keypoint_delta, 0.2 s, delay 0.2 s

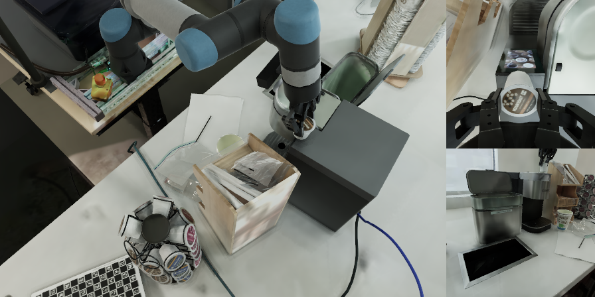R 193 722 437, 22 96 -16, 58 0 81, 40. Camera 1105, 1 89 46, 100 -1 0

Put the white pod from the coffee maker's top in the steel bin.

R568485607522497525478497458
